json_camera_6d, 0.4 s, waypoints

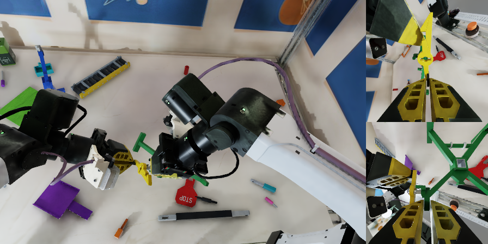R -48 106 505, -59 53 61, 80 28 53, 10. L -122 88 538, 79 29 54, -39 92 7, 3. Camera 699, 12 -53 -84
{"right": {"position": [-0.048, 0.106, 0.505], "rotation": [-0.109, -0.802, 0.587, 0.801, 0.279, 0.530], "gripper": 0.010}, "left": {"position": [-0.122, 0.088, 0.538], "rotation": [0.476, 0.266, -0.838, -0.385, 0.920, 0.073], "gripper": 0.003}}

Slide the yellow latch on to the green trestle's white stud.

{"right": {"position": [-0.048, 0.106, 0.504], "rotation": [-0.105, -0.808, 0.580, 0.801, 0.277, 0.531], "gripper": 0.000}, "left": {"position": [-0.120, 0.083, 0.538], "rotation": [0.474, 0.278, -0.835, -0.380, 0.921, 0.090], "gripper": 0.000}}
